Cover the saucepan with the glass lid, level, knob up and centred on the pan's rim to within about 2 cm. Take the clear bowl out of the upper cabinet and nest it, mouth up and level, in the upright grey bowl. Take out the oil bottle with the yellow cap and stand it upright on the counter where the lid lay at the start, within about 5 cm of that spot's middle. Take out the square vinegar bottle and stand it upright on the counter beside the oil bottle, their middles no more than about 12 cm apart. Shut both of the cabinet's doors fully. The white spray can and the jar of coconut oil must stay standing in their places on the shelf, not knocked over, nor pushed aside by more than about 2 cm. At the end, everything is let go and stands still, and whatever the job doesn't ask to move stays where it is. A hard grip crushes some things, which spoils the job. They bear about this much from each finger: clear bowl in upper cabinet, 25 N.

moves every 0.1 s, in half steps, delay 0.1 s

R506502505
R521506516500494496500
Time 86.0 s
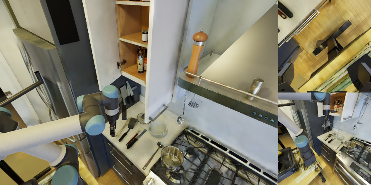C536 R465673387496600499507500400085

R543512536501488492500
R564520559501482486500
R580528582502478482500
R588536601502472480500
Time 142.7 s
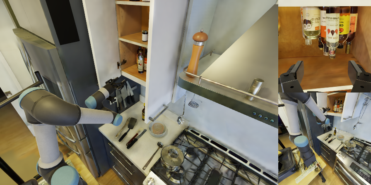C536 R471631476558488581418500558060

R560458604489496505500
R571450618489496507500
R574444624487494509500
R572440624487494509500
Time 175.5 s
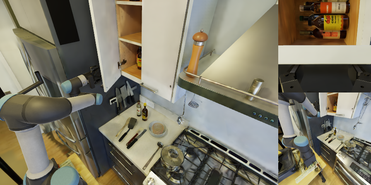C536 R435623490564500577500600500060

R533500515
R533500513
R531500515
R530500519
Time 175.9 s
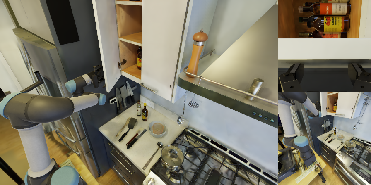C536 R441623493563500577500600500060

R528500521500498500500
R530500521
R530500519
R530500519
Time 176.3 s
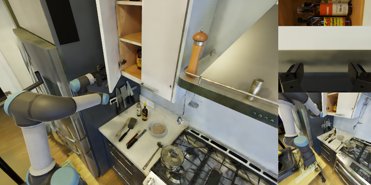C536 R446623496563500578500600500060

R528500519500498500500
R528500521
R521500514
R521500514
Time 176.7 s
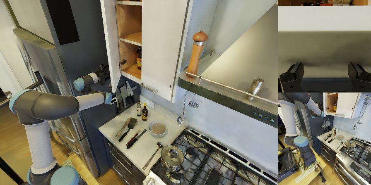C536 R451623499562500579500600500060

R523500514
R530500519500498500500
R530500519
R530500519
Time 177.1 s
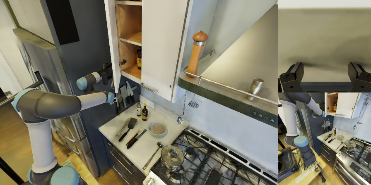C536 R455623502561500579500600500060

R530502521
R530502519
R530502519500498500500
R521500512
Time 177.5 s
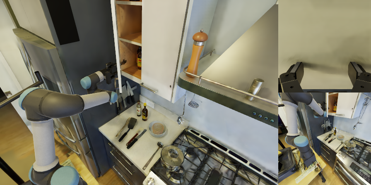C536 R460623505561500579500600500060

R521500514
R522500516
R530500521
R530502519500498500500
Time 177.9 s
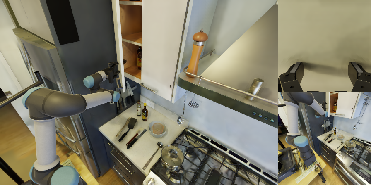C536 R463623508560500580500600500060

R530502519
R530502519
R530500521
R530500519
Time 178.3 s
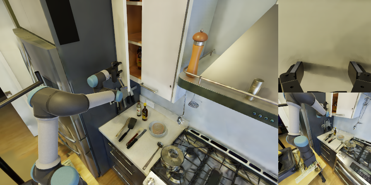C536 R468623511560500580500600500060

R521500514500498500500
R521502512
R519502512
R523502514
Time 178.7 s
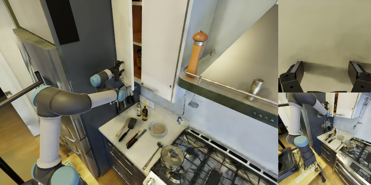C536 R473623514559500581500600500060

R521502512
R519502512
R517500512
R515500512500498500500
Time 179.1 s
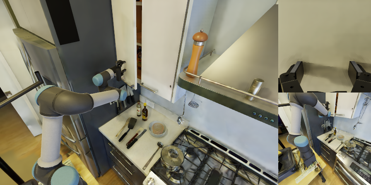C536 R475623515559500581500600500060

R515500510
R513502507
R513502507
R511502507
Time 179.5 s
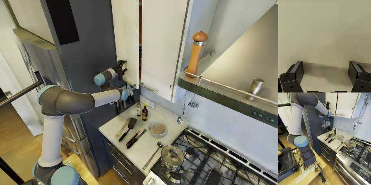C536 R477623517558500581500600500060

R511502507
R510502505
R510502505
R508500505
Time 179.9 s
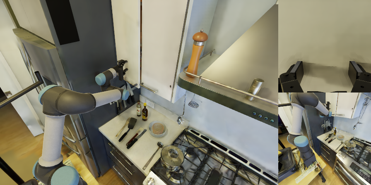C536 R479623518558499581500600500060

R508500505
R508500505
R510502505
R508502505
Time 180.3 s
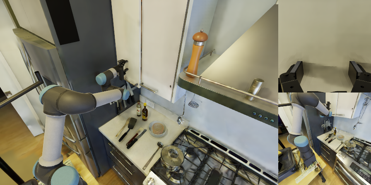C536 R479623518558500581500600500060

R508502503
R508502503
R508502505
R508502505
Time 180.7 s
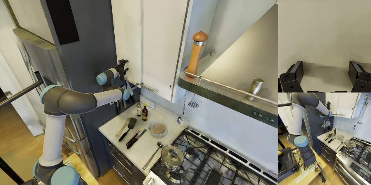C536 R480623519558500581500600500060

R508500505
R508500505
R506500505
R504502502
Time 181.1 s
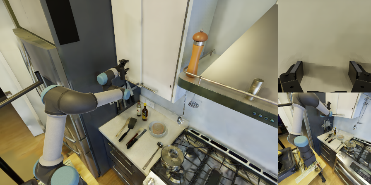C536 R481623520558500581500600500060

hold
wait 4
R491502489
R466508458
R434516419
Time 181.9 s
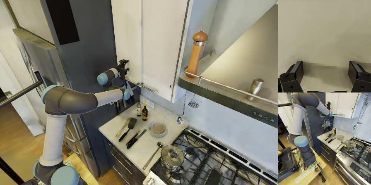C536 R481624519558500581500600500060

R412520391
R413518389
R436512417
R466502458
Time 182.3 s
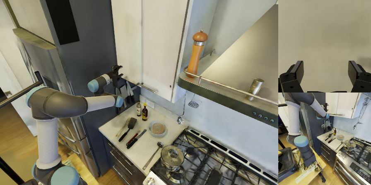C536 R468628501558500581500600500060

R487496487
R494494495
R494494495
R494494497
R494494497
R496496498
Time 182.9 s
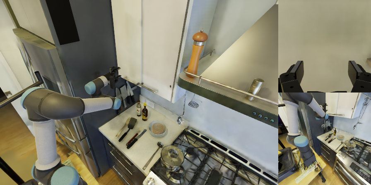C536 R465629498558500581500600500060

R498496498
hold
hold
hold
